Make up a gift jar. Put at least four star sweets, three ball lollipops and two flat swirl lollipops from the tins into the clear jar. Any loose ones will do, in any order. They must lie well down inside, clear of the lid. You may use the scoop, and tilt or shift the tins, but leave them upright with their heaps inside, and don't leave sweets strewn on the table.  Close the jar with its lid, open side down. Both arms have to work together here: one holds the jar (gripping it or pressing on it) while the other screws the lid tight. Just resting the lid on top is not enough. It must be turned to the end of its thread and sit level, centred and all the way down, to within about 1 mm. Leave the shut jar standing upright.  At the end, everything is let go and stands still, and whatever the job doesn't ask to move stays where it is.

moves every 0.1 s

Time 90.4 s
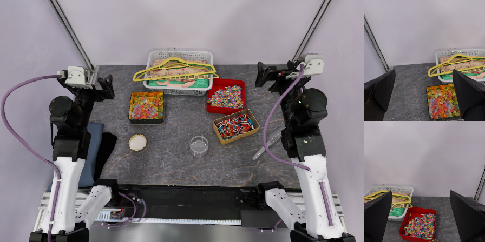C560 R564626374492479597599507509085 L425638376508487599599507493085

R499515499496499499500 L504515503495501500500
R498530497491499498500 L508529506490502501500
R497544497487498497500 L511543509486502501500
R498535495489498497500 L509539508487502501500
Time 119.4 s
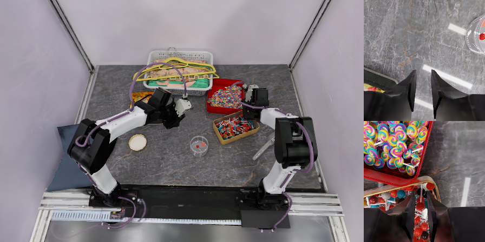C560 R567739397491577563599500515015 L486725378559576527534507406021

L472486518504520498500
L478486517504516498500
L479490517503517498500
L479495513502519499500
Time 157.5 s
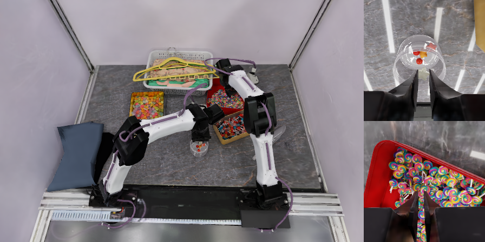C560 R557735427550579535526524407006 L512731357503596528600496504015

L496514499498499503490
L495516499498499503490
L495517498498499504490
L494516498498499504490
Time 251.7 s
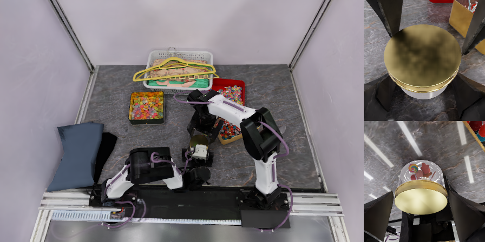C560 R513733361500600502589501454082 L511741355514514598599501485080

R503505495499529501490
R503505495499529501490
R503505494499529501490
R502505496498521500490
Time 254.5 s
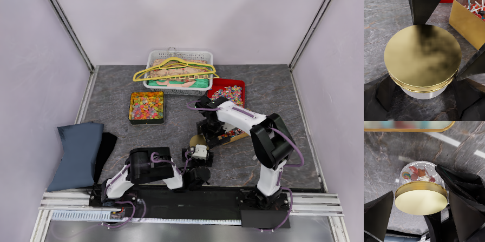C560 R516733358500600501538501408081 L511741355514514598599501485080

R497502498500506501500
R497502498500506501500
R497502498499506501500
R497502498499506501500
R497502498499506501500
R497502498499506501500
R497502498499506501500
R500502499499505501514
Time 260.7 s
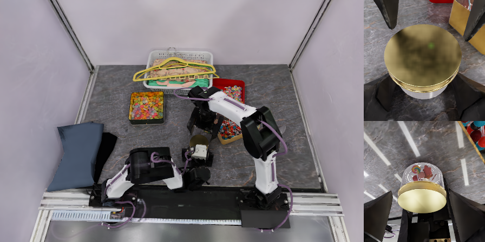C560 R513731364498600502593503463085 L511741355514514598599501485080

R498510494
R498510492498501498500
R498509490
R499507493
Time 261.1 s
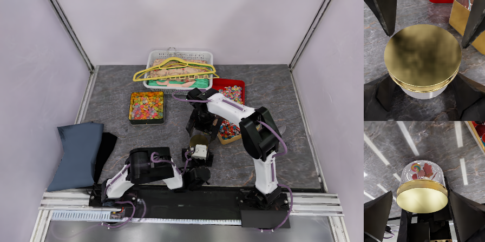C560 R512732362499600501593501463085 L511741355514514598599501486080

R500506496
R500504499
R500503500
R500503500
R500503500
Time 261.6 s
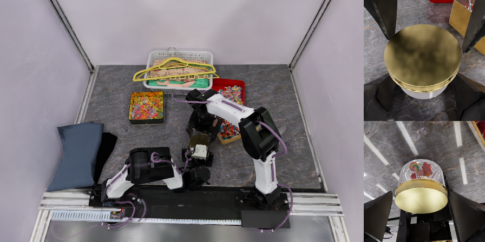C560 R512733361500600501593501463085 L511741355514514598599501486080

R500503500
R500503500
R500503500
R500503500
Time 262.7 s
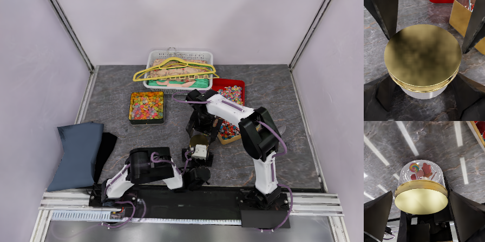C560 R512733361500600501593501462084 L510741355514514598599501486080

R500502500499500500485
R500502500499500500488
R500501500499500500489
R500501500499500500489
R499501499
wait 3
R501502499499506500505
R502502499499512500500
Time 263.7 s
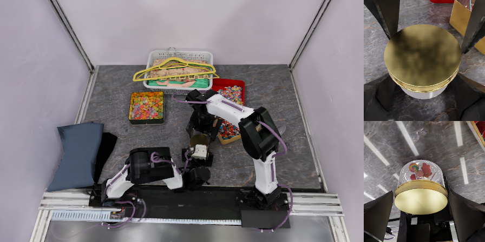C560 R512733361500600501592500461082 L510741355514514598599501486080

R503503498500518500500
R504503497500522500500
R505503496500528501500
R505503495499531501500
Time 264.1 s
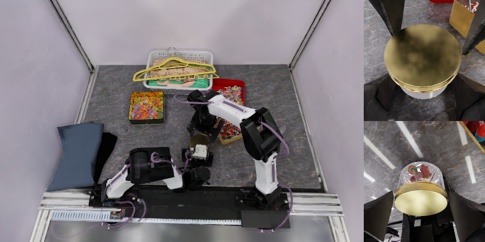C560 R513733361500600502588501452082 L511741354514514598599502485080

R503503494498526501500
R500502494498520501500
R498501494498515501500
R498500495499509502500
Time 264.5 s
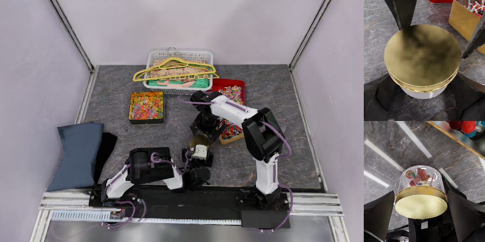C560 R515734362502600502579499439079 L511741354514514598599502485080

R497499494499506502500
R496499494499505502500
R496499494499504502500
R495498494499502503500
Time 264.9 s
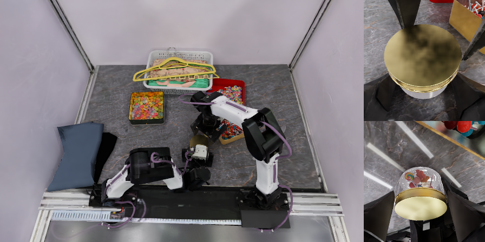C560 R515735361503600502576499435078 L510741354514514598599502486080

R495497495499501503500
R495497495499500503500
R495496495499499503500
R495496496499499503500
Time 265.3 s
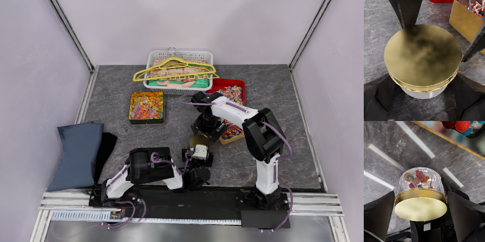C560 R515735361502600502575499434078 L510741354514514598599502486080

R495496496499499503500
R496496496
R496496496
R496496496
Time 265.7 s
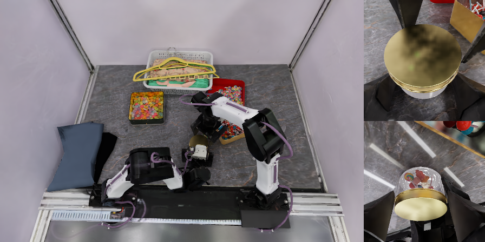C560 R515735361502600502575500434078 L510741354513513598599502486080

R497496497
R497497497
R497497497
R497497498
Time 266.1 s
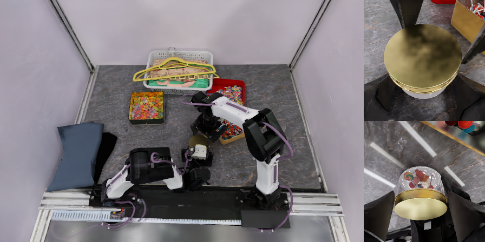C560 R514735361501600502575501434078 L510741355513513598599502487080

R498498498 L502500500
R498498499 L502501500
R499498499 L502501500
R499499499 L502501499
R503499501500502500514 L502501499
R506499503500505500507 L502501499
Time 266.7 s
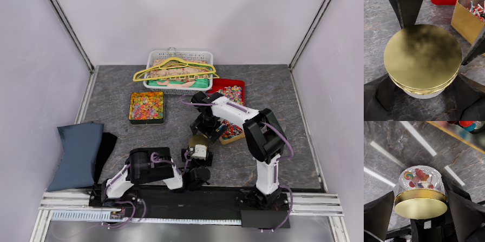C560 R514734360499600500575501434082 L510741355513513598599501487080

R508492504500505500506 L502502500
R515487512502506497500
R517476517504505495500
R519464520506504494500
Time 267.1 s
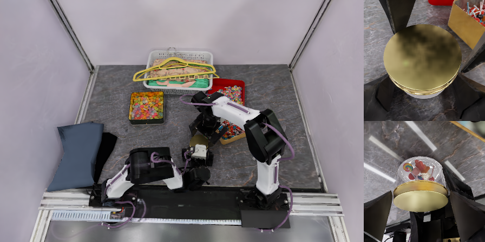C560 R513732358497600497575500434085 L511740355514513598599498486080

R524452528510501491500 L498503500
R530446536514499490500 L496506499500500505490
R527455535514500491500 L492513498499500508490
R524467532513501493500 L489521497498500512490
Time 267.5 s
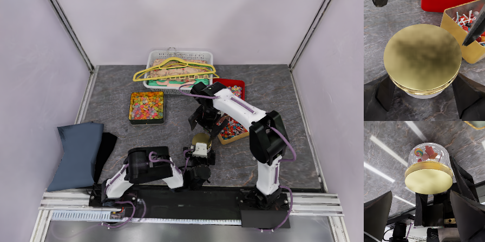C560 R512718361496600502577504436086 L514739355517513598598495483080

R529487526510502490500 L487516498500498509490
R532504521506503487500 L490506500501497504490
R531507523506503487500 L492500500502497501490
R529507525507504488500 L492500501501496501490
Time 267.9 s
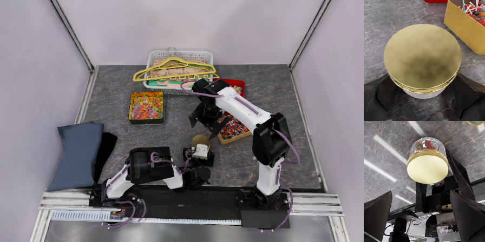C560 R514715361496600503577505436086 L512741355517514598599500483080

R527507524507503488500 L493500501501497501490
R522507520507502489500 L496500501
R515507515506500490500 L498500501
R512507510505500491500 L499499500
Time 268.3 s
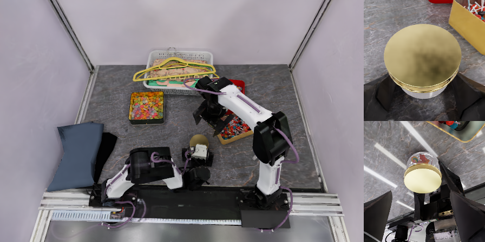C560 R518716365501600505576503435086 L511741355514514598599501485080

R509504508504500493500
R506502506504500495500
R503500504503500497500
R501500502
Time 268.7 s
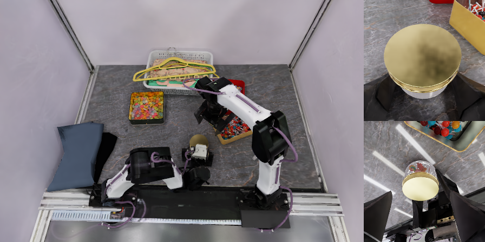C560 R521717367507599508576500435086 L510741355514513598599502485080

hold
R498499499
R498500498
R498499499
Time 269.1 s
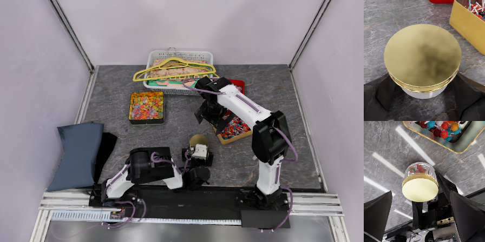C560 R521717367508599509576500434086 L510741355514513598599502485080

R499499499 L501500500500500499514
L501500500500500500506
L501500500500500500505
hold
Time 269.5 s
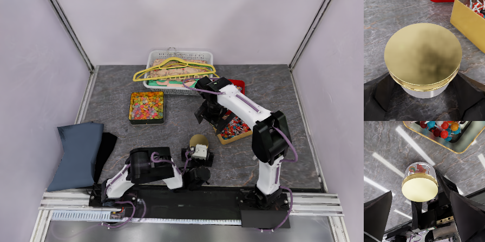C560 R521717367507599509576500434086 L510742355514514598599503485084

L502498500
L502498500
L500497497
L499497494
L497497487
L496497481
L496493476
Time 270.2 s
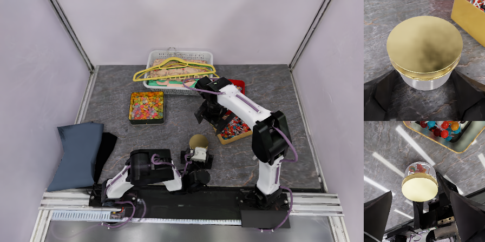C560 R521717367507599509576500434086 L509743351514514598599503485084

L497489476
L497488480
L497479482
L497470483500498497500
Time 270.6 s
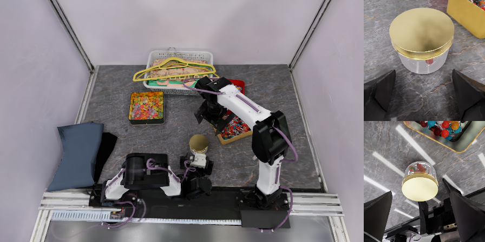C560 R521717367507599509576500434086 L509740345515514598599504484084

L498472488500498497500
L499478493501498497500
L500488498
L500494500
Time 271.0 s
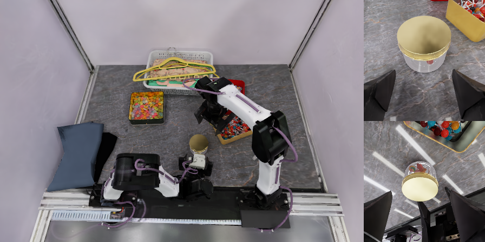C560 R521717367507599509576500434086 L508736343515514598599503485084

L502494500
L503493500
L503493499
L503494499
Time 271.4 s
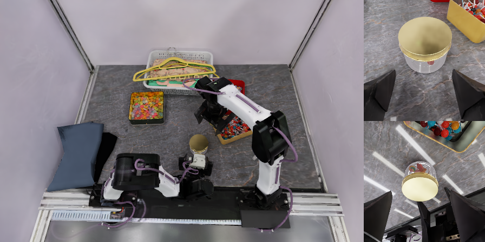C560 R521717367507599509576500434086 L508735343514513598599503486084

L503495499
L502496499
L502497500
L501497500
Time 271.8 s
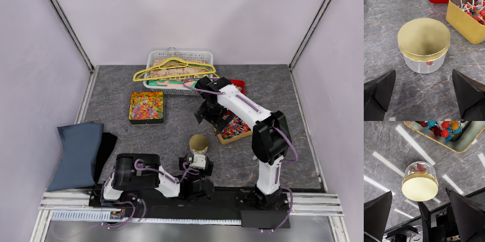C560 R521717367507599509576500434086 L508735343514513598599502486084

L501497500
L501498500
hold
hold
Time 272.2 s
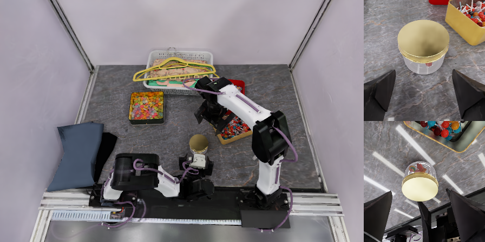C560 R521717367507599509576500434086 L509734343514513598599501486084

hold
hold
hold
hold
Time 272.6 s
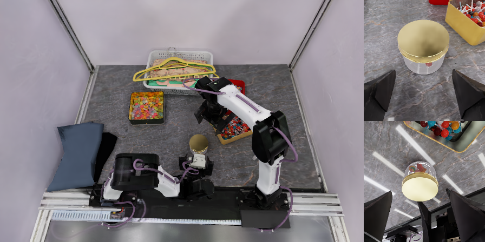C560 R521717367507599509576500434086 L509734343514513598599501486084

hold
hold
hold
hold
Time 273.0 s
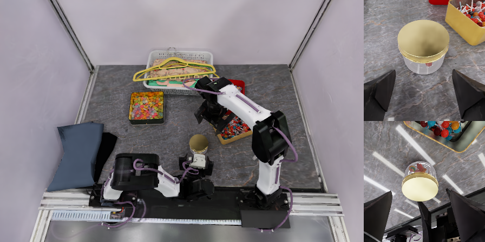C560 R521717367507599509576500434086 L509734343514513598599501486084

hold
hold
hold
hold
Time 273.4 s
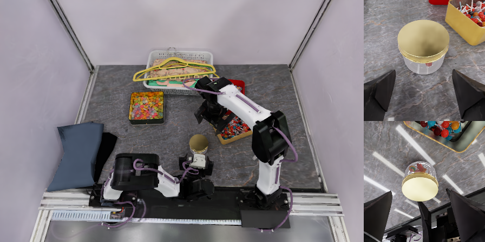C560 R521717367507599509576500434086 L509734343514513598599501486084

done
